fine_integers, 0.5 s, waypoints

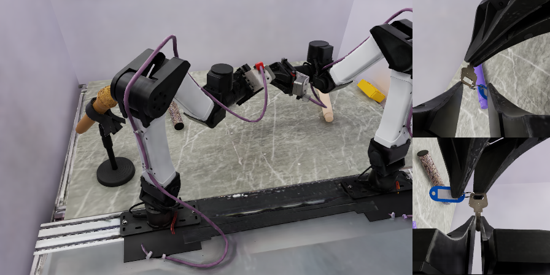R 337 -42 195, -4 100 -3, 5 3 100, 6. L 319 -3 187, 65 -76 -3, -59 -48 -65, 33. Camera -489 273 687, 75 -13 -65, -18 -98 -1
33728,-4158,19539,-82,-22086,-21504,644,31916,-258,18671,15386,-15372,21127,3299

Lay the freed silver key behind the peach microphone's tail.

33726,-4158,19548,-81,-22082,-21507,0,31806,-148,18340,14886,-15472,21450,3352
